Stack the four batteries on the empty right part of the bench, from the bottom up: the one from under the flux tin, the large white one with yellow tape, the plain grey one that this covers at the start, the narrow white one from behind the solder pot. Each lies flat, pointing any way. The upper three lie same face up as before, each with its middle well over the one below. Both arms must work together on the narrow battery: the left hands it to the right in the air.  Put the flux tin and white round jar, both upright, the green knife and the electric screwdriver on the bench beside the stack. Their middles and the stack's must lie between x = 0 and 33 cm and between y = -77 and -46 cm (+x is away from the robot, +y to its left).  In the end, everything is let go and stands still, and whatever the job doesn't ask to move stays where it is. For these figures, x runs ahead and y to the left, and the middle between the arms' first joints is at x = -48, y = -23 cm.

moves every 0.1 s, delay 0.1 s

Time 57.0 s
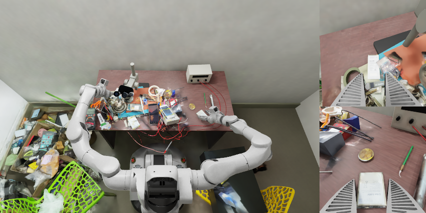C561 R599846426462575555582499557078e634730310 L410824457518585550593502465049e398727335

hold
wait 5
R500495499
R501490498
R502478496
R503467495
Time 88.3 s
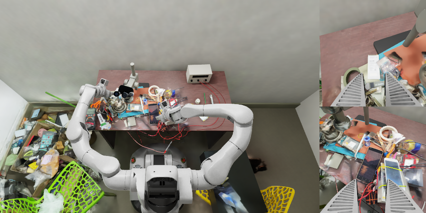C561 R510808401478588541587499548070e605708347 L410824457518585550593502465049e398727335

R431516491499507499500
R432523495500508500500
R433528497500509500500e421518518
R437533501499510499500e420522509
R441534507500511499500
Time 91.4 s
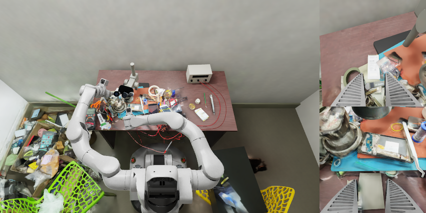C561 R455846409493589546598498519070e538741353 L410824457518585550593502465049e398727335

R498502501
R498501501
R498500501501499501477
R497500502501499501477
R498500502501500500490
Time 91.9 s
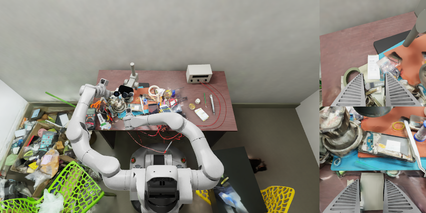C561 R455846409492589546598499519057e538742353 L410824457518585550593502465049e398727335

R499500502501500500491
R499500501500500500491
R500496498
R501493495
R500482494
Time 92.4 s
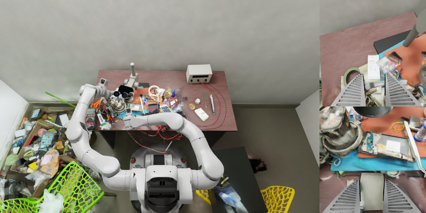C561 R455846409492589546598498520057e538741353 L410824457518585550593502465049e398727335

R500472496
R500472499
R500476500
R500486501
R500494501
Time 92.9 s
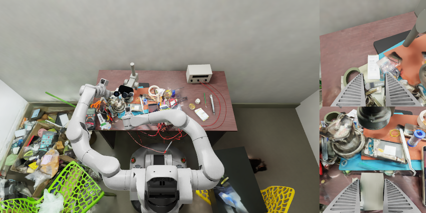C561 R455837407492589546598498520057e540735355 L410824457518585550593502465049e398727335

R500498501
R500498501
R500498501
R500498501
R500498501
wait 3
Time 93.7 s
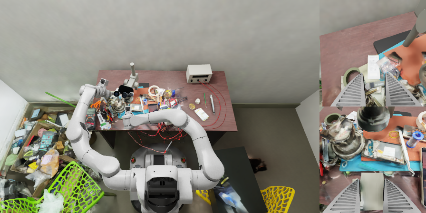C561 R455836407492588546598499519057e542734356 L410824457518585550593502465049e398727335

hold
R506494497500498500490
R512489495500496500490
R525478491501494500490
R535469489501492501490
R545462489501490501490e555445509
R551459490501489501490e559440501
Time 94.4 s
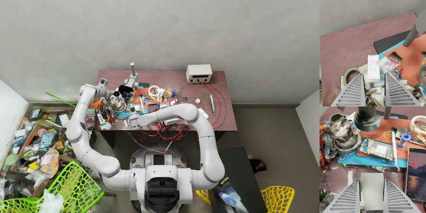C561 R466827401487589544596499529057e556723360 L410824457518585550593502465049e398727335

R558461494501490500490
R560465496501491500490
R563473500501491500490
R565478503501492500490
R567485508501494500490
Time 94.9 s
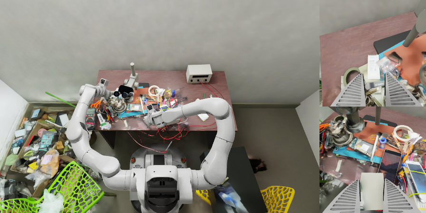C561 R494812399480589542589499545057e587702355 L410824457518585550593502465049e398727335

R566490512501495500490
R565495514500495500490
R565496514500495500490
R566498515500496500490
R566499517500497501490e542524460
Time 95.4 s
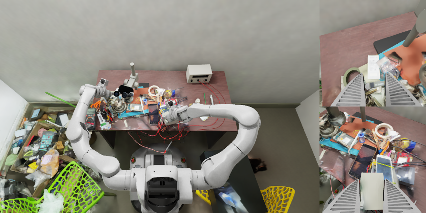C561 R526810405476588540584499554057e615701338 L410824457518585550593502465049e398727335

R566501518500498501490e536529462
R568506516499499500490
R568510515499499500490
R566510518500499500490
R566513518
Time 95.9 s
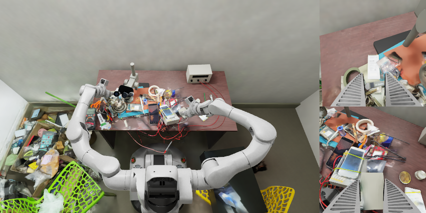C561 R558811414473588539581499558057e629711322 L410824457518585550593502465049e398727335

R565516519e508521486
R563520520e505520491
R563527516
R553539514
R544548512
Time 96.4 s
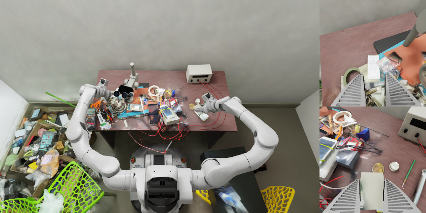C561 R588819426473588540581499558057e632719317 L410824457518585550593502465049e398727335

R526550504
R513547499
R504537496
R502528495
R501518497
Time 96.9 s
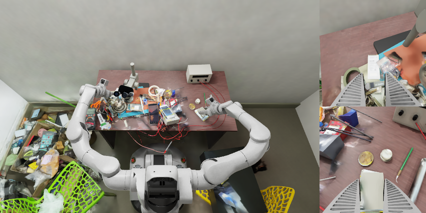C561 R597838429473588539582499558057e631725320 L410824457518585550593502465049e398727335

R500514498
R499510498
R500508498
R500505499500500500520
R500503499500500500520
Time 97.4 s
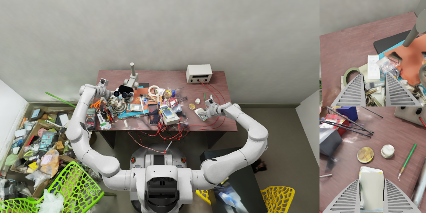C561 R598843428473588539582499558059e630726321 L410824457518585550593502465049e398727335

R499502498499500500515
R499502498
R500502498
R500502497
R500502498
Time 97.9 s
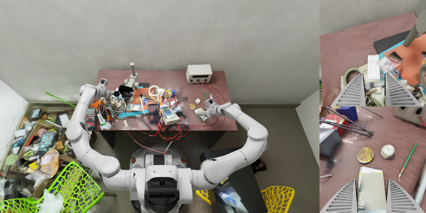C561 R597843429473588539582499558075e630727322 L410824457518585550593502465049e398727335

hold
hold
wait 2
L501510503
L502519506
L504529508
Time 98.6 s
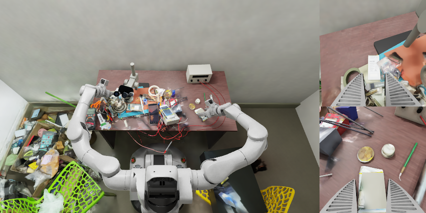C561 R597843428473588539582499558075e630727322 L410826458518584551594502465049e399728336

L505533509
L505528508
L505522507
L504514506
L503511504
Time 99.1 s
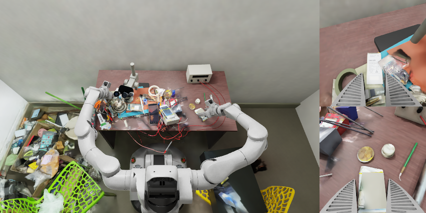C561 R597843428473588539582499558075e630727322 L412838462518584551594501465049e405733342

L501507502
L501506501
L500505501
L500504501
L500503501
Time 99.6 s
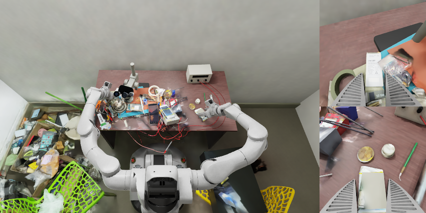C561 R597843428473588539582499558075e630727322 L412841463518584551594501465049e408734344

hold
L500501500500500500480
L500500500500500500480
L500500500500500500490
L500500500500500500490
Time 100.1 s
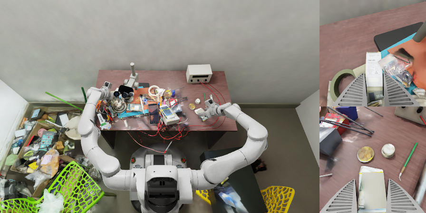C561 R597843428473588539582499558075e630727322 L412842463518584551594501465041e409734345

L500500500500500500490
L497500501
L494499502
L488492502
L483485501
L484474498
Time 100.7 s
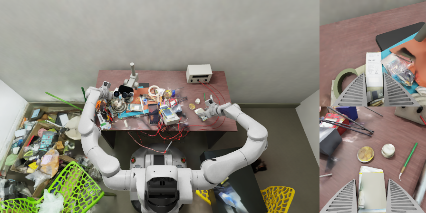C561 R597843428473588539582499558075e630727322 L410840463518585550594501465041e409733345

L484467494
L489472493
L493479495
L497489497
L500494500
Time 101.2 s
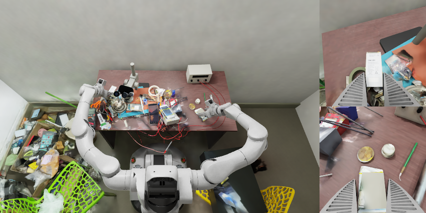C561 R597843428473588539582499558075e630727322 L404829461517585550594502465041e403728341

L502497500
L503498500
L503498500
L502498500
hold
hold
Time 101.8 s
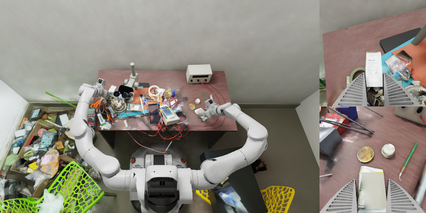C561 R597843428473588539582499558075e630727322 L404829461518585550594502465040e402727339

L495492494501502499490
L489485487501504499490
L479475473502508499490
L472467463503512500490
L471469450505518500490
L478473442506523498490
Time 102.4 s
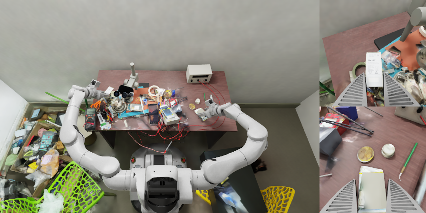C561 R597843428473588539582499558075e630727322 L399817449528582550587500451040e393724328

L489486435505527498490
L498495435504529498490
L509503438504529497490
L512506441503528496490
R501495500 L516507453502522497490
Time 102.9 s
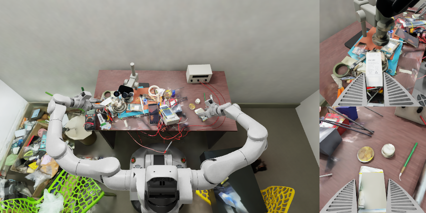C561 R597843428473588539582499558075e630726321 L400810420555575536554501416040e385721313

R501490499 L519505466501516497490
R501474499 L527505469501515497490
R502462498 L531489478504515497490
R496445497502496500500 L546485482504515497490
R489434493502493500500 L558488481503515497490
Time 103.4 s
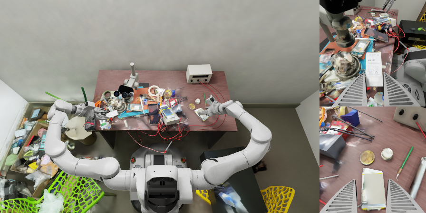C561 R597833427473589538581500558075e632723319 L414814402567571519527500404040e384720313

R472435489503486501494 L565497480502512498490
R460441486504481502494 L564501482500509499490
R451450482504478502488 L565502484500508499490
R448454481504477502492 L566502487500507499490
R443463478503475503500 L567503489499506501490
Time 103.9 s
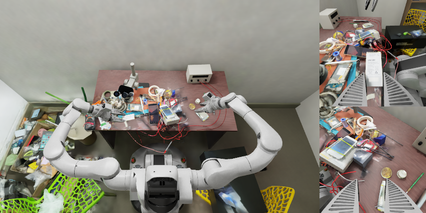C561 R579806418460586531561500579062e633716313 L447811395573568509510502401040e384719310

R440471477503475503500 L568502491499506502490
R438482476502475502500 L569501494500506504490
R437491475502476501500 L568501498500506505490
R446500476501479501500 L569500502500506507490
R454503478501483501500e492500519 L569499505501506509490
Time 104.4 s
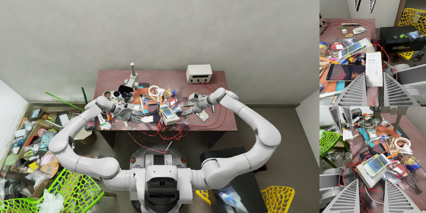C561 R548795407447583514524499597060e631710319 L481811394570572502502501400040e388719320

R468504485501488500500e494503514 L568498507501506510490
R478506487499491500500 L566498508501505511490
R489504493500495500500 L557498509501504509490
R496501498 L549497507501504508490
L535498506501502506490
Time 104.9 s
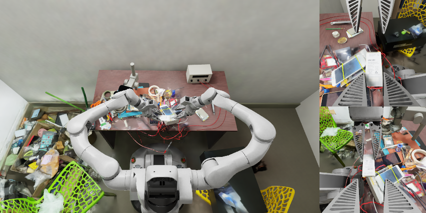C561 R535796401444583505509499600060e628710325 L510810398557582497494501400040e403717341

L526498504501502504490e523503517
L512500502e511505508
L503505499
L499504501
L498503501
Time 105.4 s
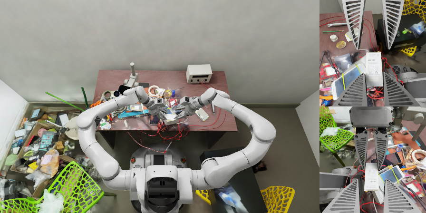C561 R535796400444583506508499600060e628710324 L519809399554584497492501400040e412717348

L498503501
L498503501
L499502500
hold
hold
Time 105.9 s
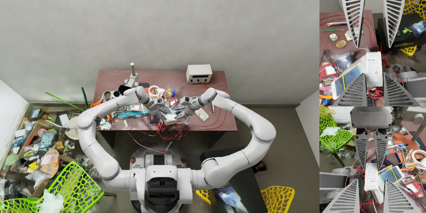C561 R535796401444583506508498600060e628710325 L519810400553585497492501400040e412717348

hold
R495508501
R491516501
R487522498
R485522498
R486518497
R489514498
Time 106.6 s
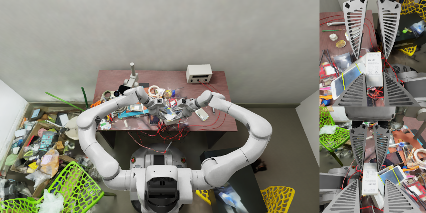C561 R531804401445583507508497600060e626711327 L519810399553585497492501400040e412717348

R492509499499499501500
R494507499
R495505499
R496504500
R497501500499500500470
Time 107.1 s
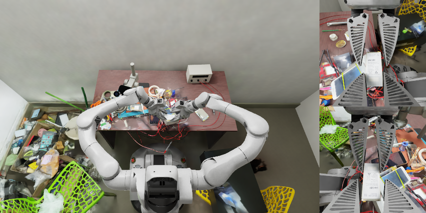C561 R529808401444583506507498600060e625713330 L519810399553585497492501400040e412717348

R498500500499500500470
R498499500499500500486
R499499500499501500489
R499499500499501500489e501505500
R499499500500500501489e501505499
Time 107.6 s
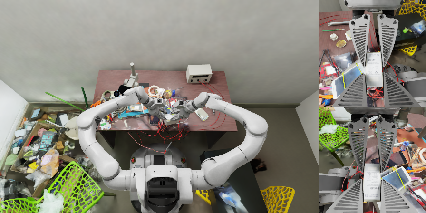C561 R528809401445583505507499600042e625713331 L519810400553585497492502400040e412717348

hold
hold
hold
hold
L501499500500500499523
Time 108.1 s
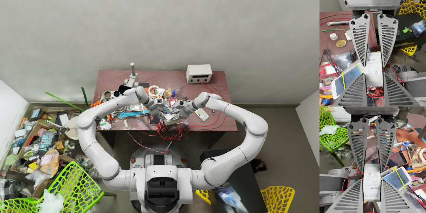C561 R528809401444583505507499600042e625714330 L519810400553585497492501400040e412717348

L501499500500500499523
L500500500500500500517
R501502499
hold
hold
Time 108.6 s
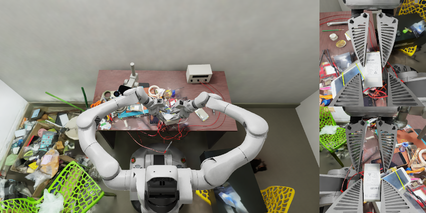C561 R528808401444583505507498600042e625714330 L519810400553585497492501400060e412717348

hold
L498495501
L496492501
R504500502500502500490 L490482501
R509500503500504500490 L485475501
R522500508500510499490 L467476497499498494500
R532498513500514499490 L451481491499496488500
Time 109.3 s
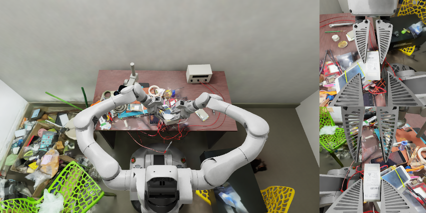C561 R531809402444583507511499599042e626715328 L514802399554584497492501400060e408714344

R548497519500521500490 L442500487499495484500
R559498523500525501490 L443515484499495483500
R565501523500526501490 L453519484498495486500
R565503523500526501490e511523467 L462516486498496489500e480516462
R566507522500525501490e508523472 L474512490499497492500e488512475
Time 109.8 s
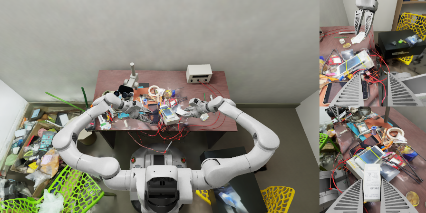C561 R557809411451583527546498589042e633720314 L491803393573568501498503400060e388720321

R567514519499523501490 L480514491498497494500
R566519517499521500490 L490507495499499497500
R564522517499520500490 L496503498
R556535513499518501490 L499501499
R548545511499515501490
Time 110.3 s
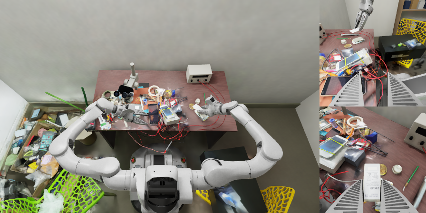C561 R590817421464583543574498567042e635728305 L485806391578563502501502400060e385723315

R530547505499509500490
R515544502499504500490
R504534500
R502526499
R500517499
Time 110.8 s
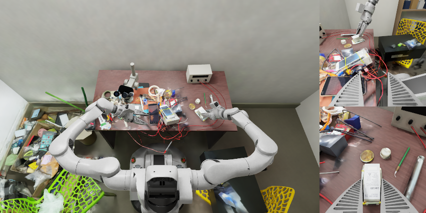C561 R601836424468583546581499558042e635731307 L485806391578563502501502400060e385723315

R501513499
R501509500
R501507500
R501504500500501500519
R501502501500501500519
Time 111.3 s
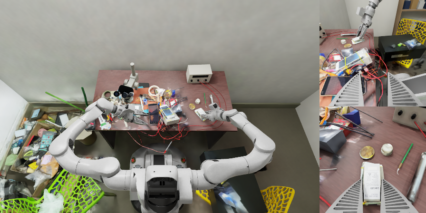C561 R601841423468583546581499558044e635731308 L485806391578563502501502400060e385723315

R500500501500501500515e500495502
R500500500
R501495505
R501497504
hold
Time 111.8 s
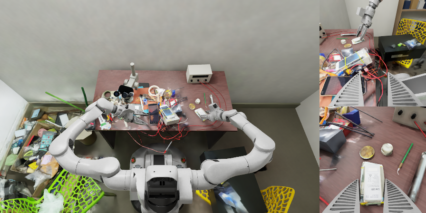C561 R600841423468583546581499558059e635731309 L485806391578563502501502400060e385723315

hold
hold
hold
hold
R500495500
